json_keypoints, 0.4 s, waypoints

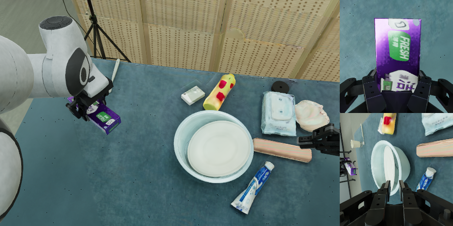R 446 -289 212, 14 76 -64, -9 -63 -77, 17. L 507 333 152, -4 -2 -100, -85 53 2, 58. Camera 90 34 847, 53 7 -84, 13 -99 0
{"right": {"points": [429.0, -379.7, 288.6, 447.7, -277.3, 226.0, 444.5, -300.6, 197.7]}, "left": {"points": [511.5, 335.6, 271.7, 473.3, 353.6, 152.8, 539.7, 312.6, 150.9]}}

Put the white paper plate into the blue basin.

{"right": {"points": [430.0, -408.4, 315.3, 449.1, -306.4, 252.1, 444.6, -330.0, 223.7]}, "left": {"points": [502.5, 220.0, 275.8, 483.7, 224.8, 155.9, 516.5, 205.5, 156.0]}}
